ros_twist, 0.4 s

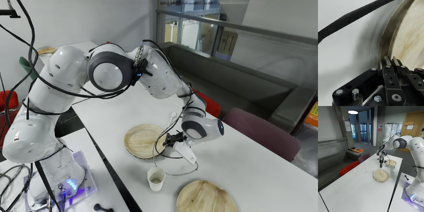R 469 -127 43, -34 60 -73, -47 56 68, 6. Camera 100 -527 747, 49 62 -62, 80 -61 2

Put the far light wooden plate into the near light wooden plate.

twist: {linear: {x: -0.001, y: 0.000, z: 0.000}, angular: {x: 0.00, y: 0.00, z: 0.00}}
gripper: {position: 0.000}
